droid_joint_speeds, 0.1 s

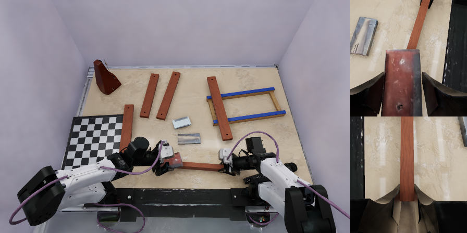R joints 5 56 10 -27 -55 -72, 123 -172 27, 9 84 -54, 100 -9 3, 20. L joints -50 61 16 12 24 15, 139 46 81, 19 -85 -49, -98 -21 -1, 62. Camera -159 -1 963, 51 2 -86, 0 -100 -3

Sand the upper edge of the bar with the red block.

[0.00, 0.00, 0.00, 0.00, 0.00, -0.01, 1.00, 0.01, 0.00, 0.01, -0.01, 0.01, 0.01, 0.75]
